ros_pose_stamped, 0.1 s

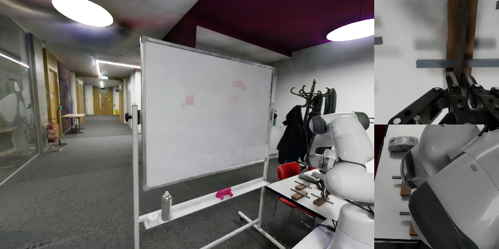R 528 255 46, 0 0 -100, 3 100 0, 11. Camera -859 -121 665, 49 86 -13, 87 -49 4
pose: {position: {x: 0.5276, y: 0.2552, z: 0.0458}, orientation: {x: -0.013, y: -1.000, z: 0.001, w: 0.000}}
gripper: {position: 0.0112}

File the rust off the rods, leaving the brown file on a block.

pose: {position: {x: 0.5283, y: 0.2684, z: 0.0369}, orientation: {x: -0.005, y: -1.000, z: 0.002, w: 0.002}}
gripper: {position: 0.0000}
